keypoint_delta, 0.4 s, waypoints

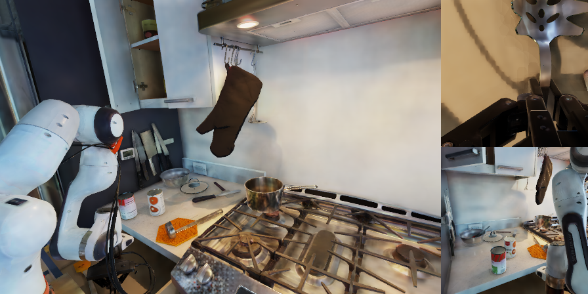R -481 720 681, -12 99 -3, -94 -12 -32, 10. Camera 563, -2 25 97, 100 8 0

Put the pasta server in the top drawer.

R499483502517502502486498492
